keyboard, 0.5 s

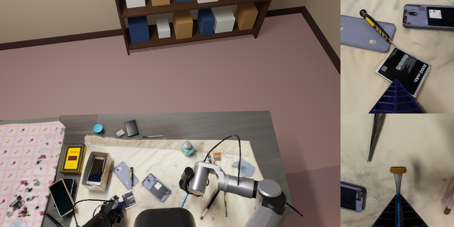R 77 1259 242, -9 99 5, 90 10 -43, 5. L -256 1305 201, 43 64 64, 83 0 -56, 0. Camera 1320, -1 88 48, 100 1 0

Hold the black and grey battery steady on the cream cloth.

R> d40 f20 s11 k5 e3 l1 x5
